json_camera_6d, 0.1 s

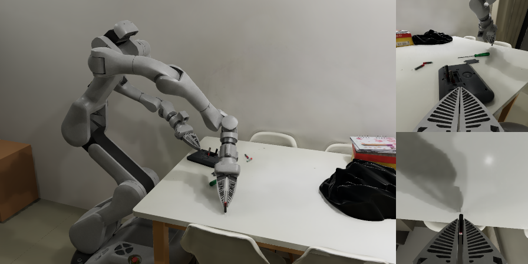R 107 274 1579, -8 88 -47, 99 4 -10, 8. L 1 83 2113, 55 63 -55, -80 21 -56, 0. Camera 838, 0 -94 -34
{"right": {"position": [0.107, 0.274, 1.579], "rotation": [0.067, 0.472, 0.879, 0.995, 0.037, -0.095], "gripper": 0.008}, "left": {"position": [0.001, 0.083, 2.113], "rotation": [0.235, -0.746, -0.623, -0.803, 0.212, -0.557], "gripper": 0.000}}

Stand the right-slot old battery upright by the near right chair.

{"right": {"position": [0.107, 0.278, 1.580], "rotation": [0.064, 0.474, 0.878, 0.995, 0.037, -0.092], "gripper": 0.000}, "left": {"position": [-0.003, 0.092, 2.123], "rotation": [0.263, -0.728, -0.633, -0.798, 0.205, -0.567], "gripper": 0.000}}
